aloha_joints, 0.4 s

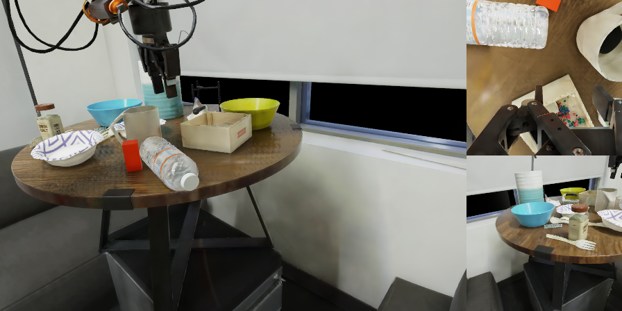R joints -17 -11 3 -123 2 115 3, 494 -115 147, 9 2 -100, 28 96 4, 58. Camera 93 -595 238, 74 56 -37, 59 -81 -5
[-0.298, -0.195, 0.059, -2.154, 0.027, 2.014, 0.044, 0.66]

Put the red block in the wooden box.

[-0.311, -0.361, 0.072, -2.307, 0.000, 1.954, 0.245, 0.66]
